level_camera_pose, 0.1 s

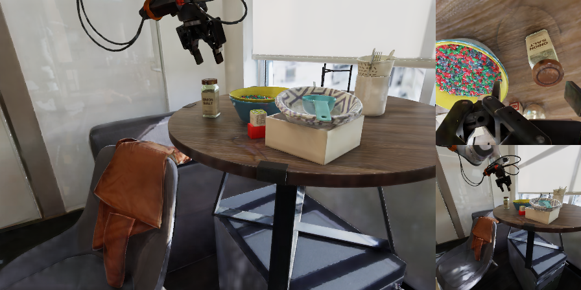R -25 53 722, 26 95 20, -70 4 71, 75. Camera 209, -2 37 93, 100 5 0
R494513430526595520430504571075

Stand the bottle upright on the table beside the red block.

R494514436519596521424501565075
